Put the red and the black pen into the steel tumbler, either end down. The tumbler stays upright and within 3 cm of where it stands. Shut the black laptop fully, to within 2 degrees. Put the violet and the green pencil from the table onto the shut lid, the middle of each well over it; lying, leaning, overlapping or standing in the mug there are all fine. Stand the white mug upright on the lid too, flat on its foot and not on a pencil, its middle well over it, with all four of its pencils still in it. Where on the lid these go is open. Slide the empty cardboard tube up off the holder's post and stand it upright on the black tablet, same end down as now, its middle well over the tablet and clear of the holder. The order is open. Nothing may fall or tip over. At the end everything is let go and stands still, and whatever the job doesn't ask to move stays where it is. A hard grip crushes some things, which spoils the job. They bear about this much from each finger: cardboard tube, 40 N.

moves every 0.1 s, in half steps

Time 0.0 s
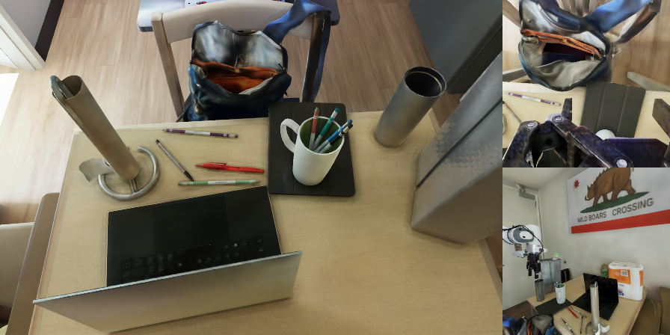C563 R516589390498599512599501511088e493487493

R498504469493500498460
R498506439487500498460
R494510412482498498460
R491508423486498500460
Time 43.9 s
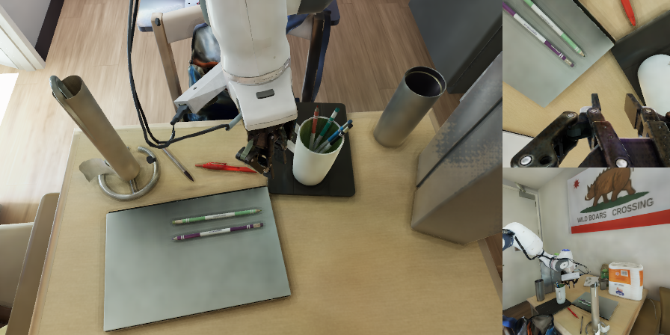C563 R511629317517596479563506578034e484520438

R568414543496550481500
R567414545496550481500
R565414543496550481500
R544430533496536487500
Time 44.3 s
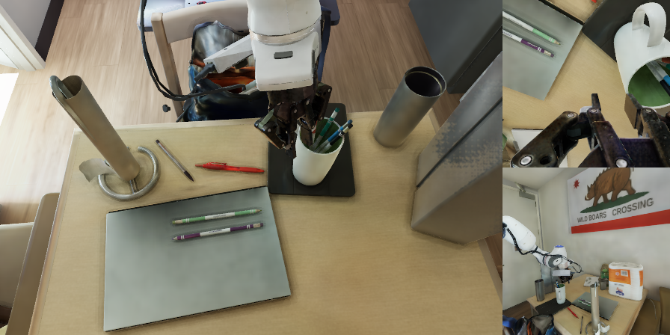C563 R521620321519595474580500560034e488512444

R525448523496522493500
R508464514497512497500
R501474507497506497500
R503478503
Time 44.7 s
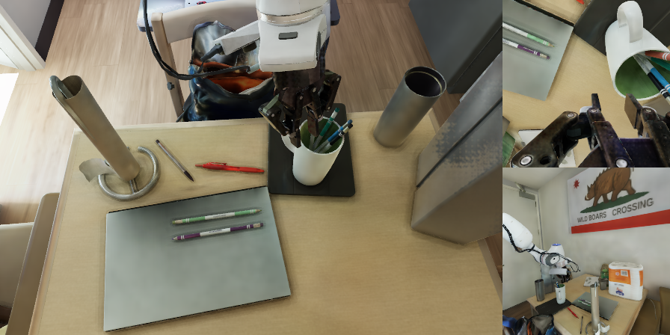C563 R522617324519595473584499555034e489509447

R508478500
R510478502
R508482503
R506488503
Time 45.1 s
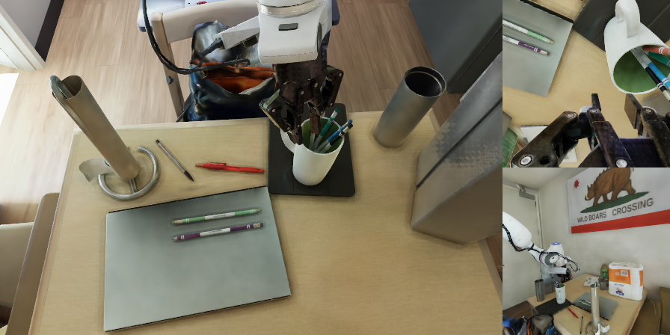C563 R523615324519594472584499554034e490508448

R504496502
hold
R501504499
R503504497
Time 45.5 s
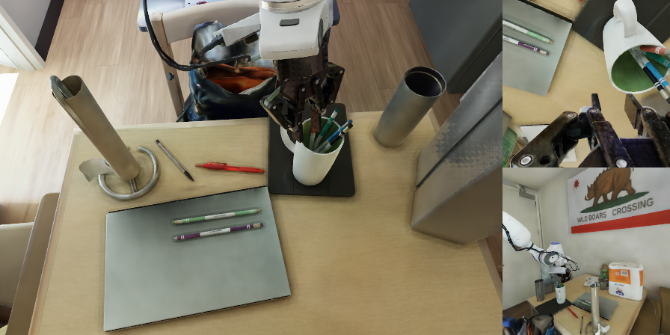C563 R523614324519594472584499554034e490507448

R502504496
R502502496
R502502496
R502502496
R502502496
R502502496
R502502496
R502502496
R503532497
R503554497
R504568499
R504566502
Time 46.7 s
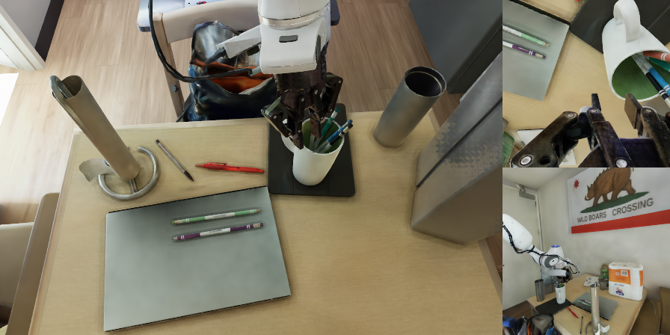C563 R524621324520594472584498554034e490510446

R503556503
R501542501
R500532500
R499524501
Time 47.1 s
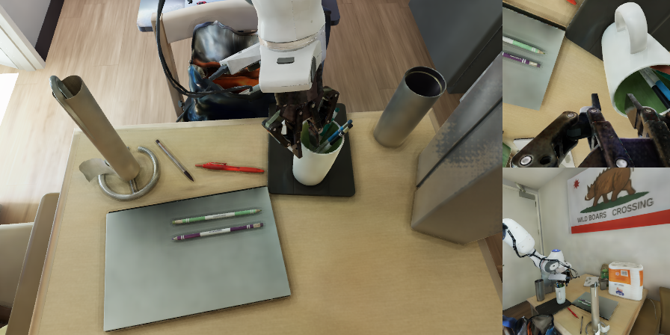C563 R525628324521594472585497553034e489513443

R499520501498498504500
R497520500497498506500
R496520501497498506500
R496522501500496506500
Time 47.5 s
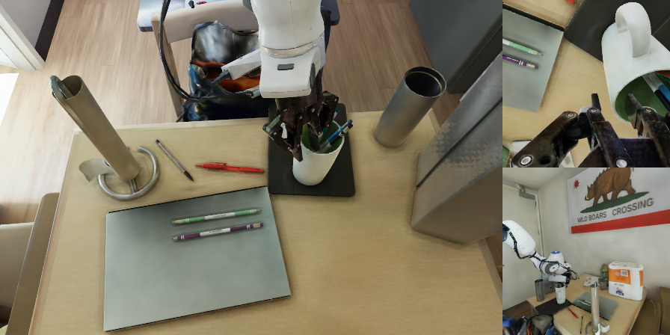C563 R525630324521593471585497553034e489514442

R494518503500496506500
R493512501498496507500
R493506498498496507500
R492502500498496507500
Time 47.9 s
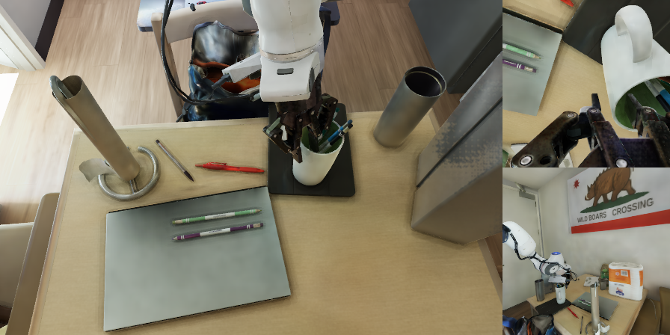C563 R525632324522593472585497553034e489515441

R492502500498496507500
R492502500498496507500
R492500500498496507500
R494500500
hold
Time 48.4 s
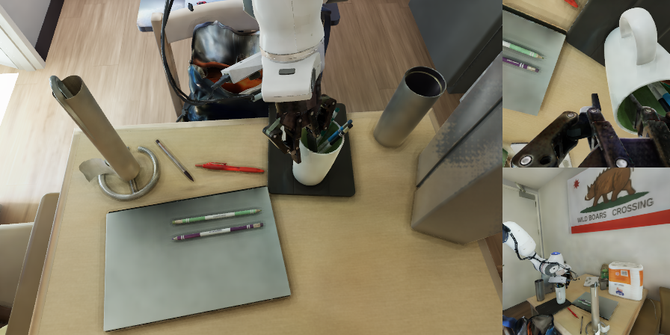C563 R525633324520594471584499555034e490515441

hold
hold
hold
hold
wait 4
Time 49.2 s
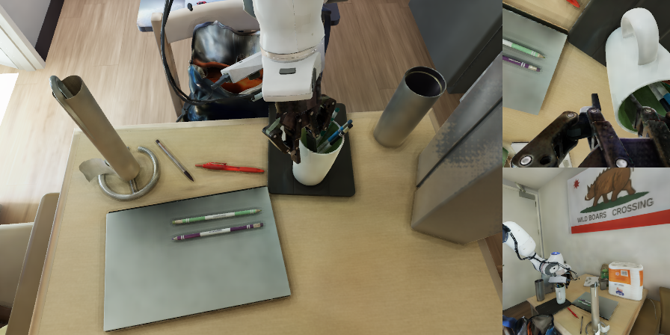C563 R524632324519594471584500555034e490515441

hold
hold
hold
hold
R500500503501502499466
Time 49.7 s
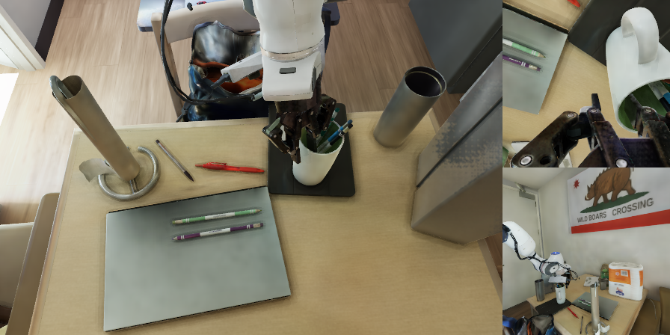C563 R524632324519594471584500555034e490515441

R500500503501502499466
R500500503501502499470
R500500503501500499480
R500500503500500500490
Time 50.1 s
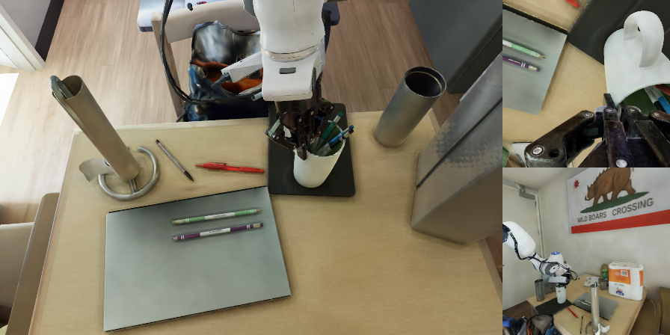C563 R524632324519594471584500554007e490515441

R500500503500500500493
R500500503500500500493
R500500503500500500493
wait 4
R500482503
R500466503
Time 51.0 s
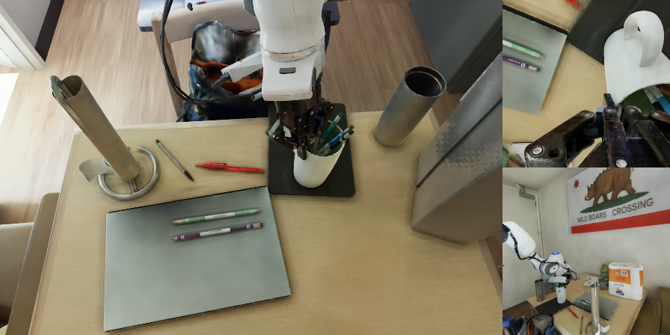C563 R524632324519594471584500554007e490515441

R499448501
R500432500
R500440500
R501454499
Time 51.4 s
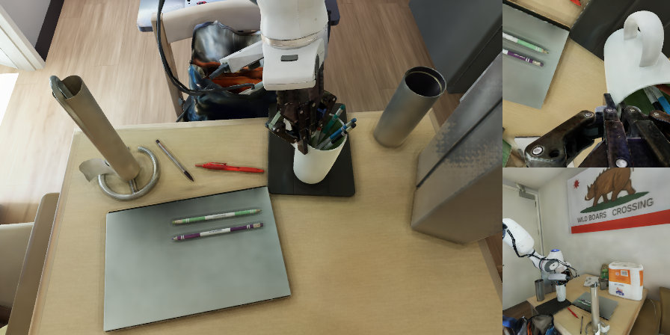C563 R524626324518594471584500555007e490512443

R503470500
R503482500
R503486500
R503486497
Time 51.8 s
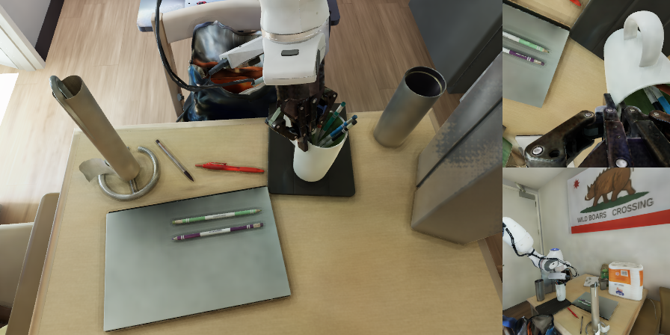C563 R524625325518594471584501555007e490511444

R503484497
R503486497
R506490497
R506496497
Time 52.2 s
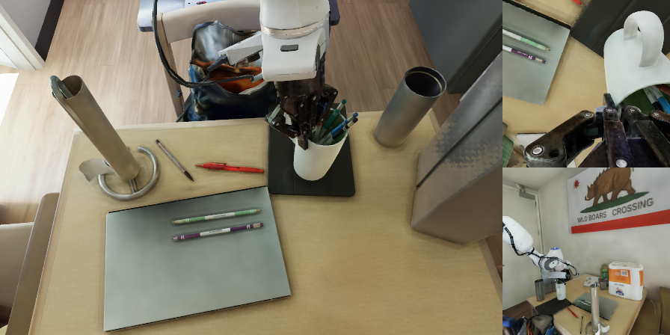C563 R524624324518594471584500554007e490511445

R504500499
R503502497
R500502497
R500502497
R500502497
R500502497
R500502497
R500502497
R500502497
R500502497
R480504475500514500493
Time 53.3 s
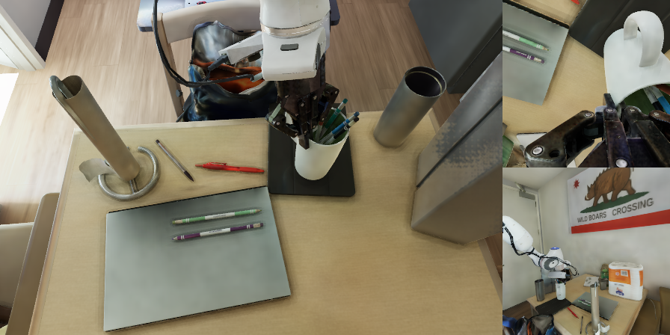C563 R524623325519594471584500554007e490511445

R459506453500528500493
R459506453500528500493
R447508440501536501493
R445510433500542503493
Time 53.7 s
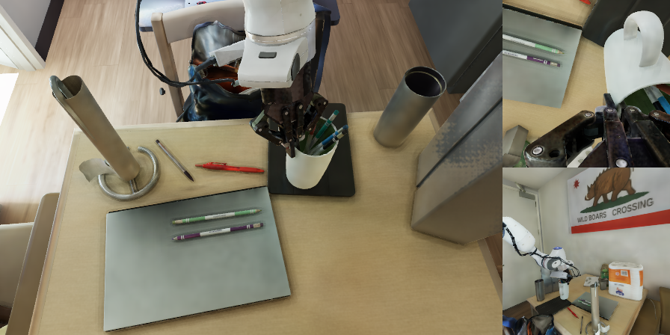C563 R517623319516594469591498541007e490513443

R459508442500534503493
R458510435498536504493
R451510431500540506493
R458508441500534506493
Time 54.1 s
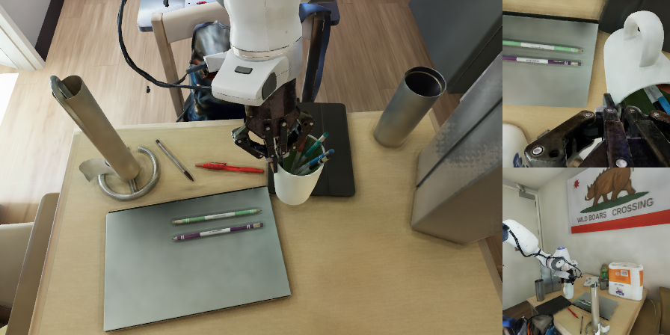C563 R510624312511594467597497524007e491517440

R451508433500536506493
R446510428500542506493
R455508438498534507493
R450508432498536507493
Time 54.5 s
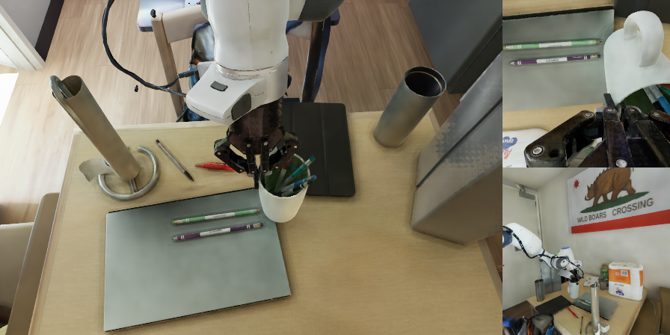C563 R503624305506594467600496506007e492522436

R444510426498540507493
R455508438498534507493
R450508429497536508493
R448508428498538510493
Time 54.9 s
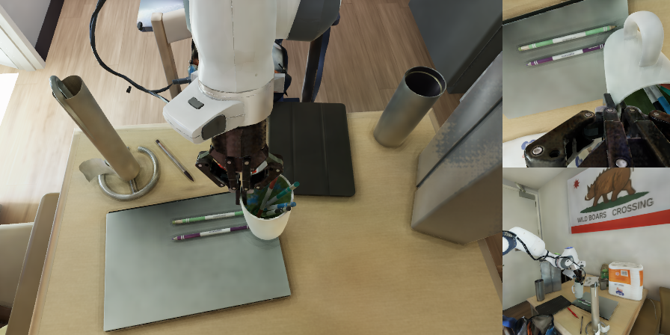C563 R495625298500595467599496489007e493529432

R457508434498534510493
R460508434497532508493
R465512439497528508493
R466512444497526508493
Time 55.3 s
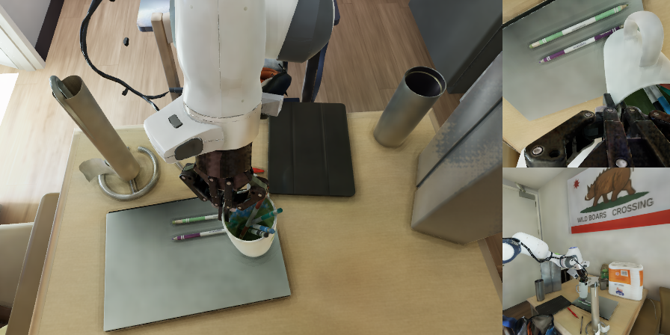C563 R489626292495595469596496474007e493537428

R472510450495524510493
R479508454495520510493
R488512464495512510493
R495516472497508508493
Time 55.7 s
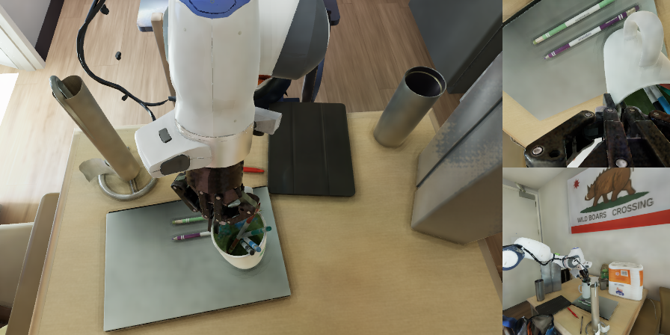C563 R486627288492595469594497466007e492545425

R499518479497506508493
R498520483497504508493
R496520484497504508493
R496514487497504508493
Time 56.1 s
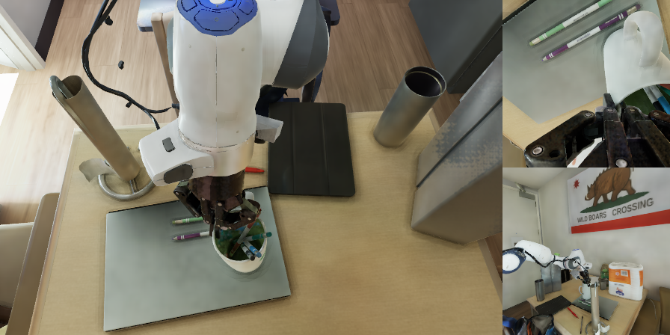C563 R486630287492595470594497465007e492549424

R496508487497504508493
R496506490497502508493
R496506490497502508493
R496506490497502508493
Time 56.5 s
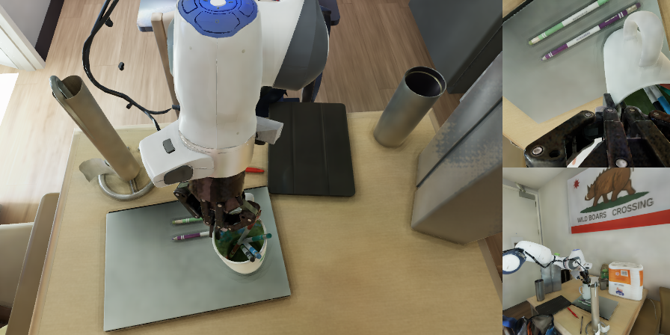C563 R486630286492595469594497465007e492550424

R496506490497502508523
R497506491497502508523
R499506493498502507522
R497510497498502504512
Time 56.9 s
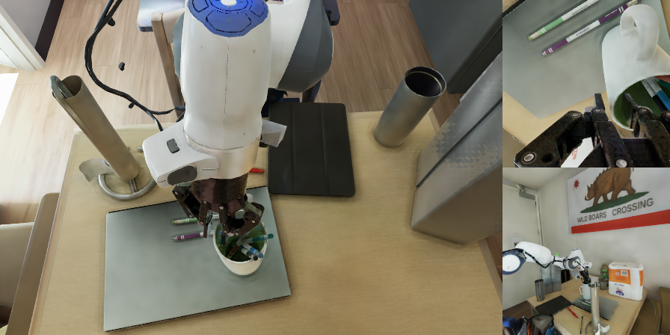C563 R486629285489594468593498464028e493551424

R496512501
R494510503
R493504501
hold
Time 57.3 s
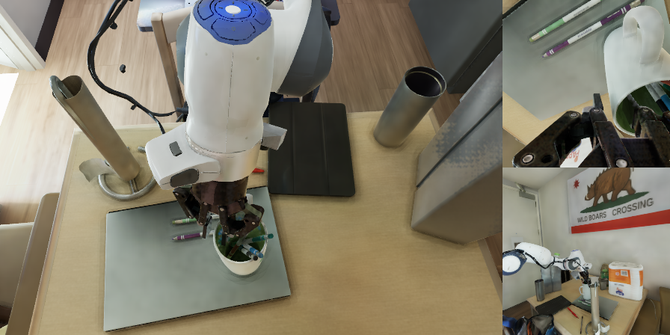C563 R486631285488594468593500464029e494552424

hold
hold
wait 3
R501502504
R501502504
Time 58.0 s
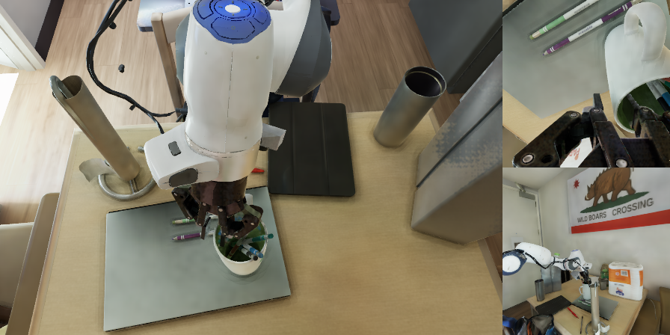C563 R485631285488594468593500464029e494552424

R501500504
R503500503
R503498503
R503496503
R503496503
R503496503
R503496503
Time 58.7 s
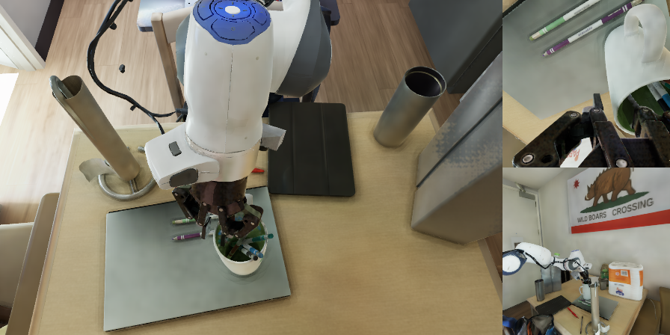C563 R485631285488594468593499464029e494551424

hold
hold
hold
hold
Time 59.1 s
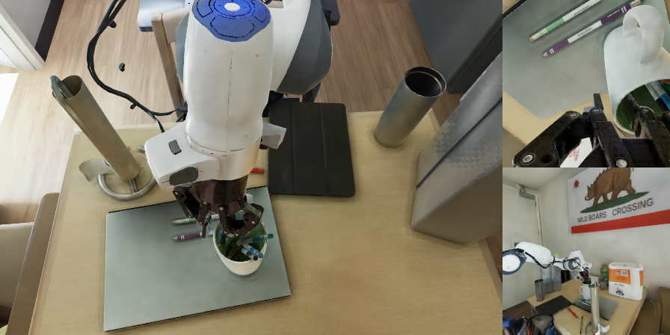C563 R486631285488594468593499464029e494551424

hold
hold
R500460500
R499420499
R498412513503512492500
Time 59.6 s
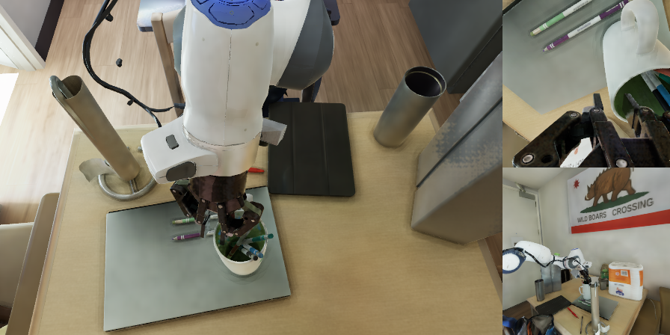C563 R485628285488594467593499464029e494549424

R496420528506524480500
R494462555509534472500
R492502576511538465500
R493532595513540461500
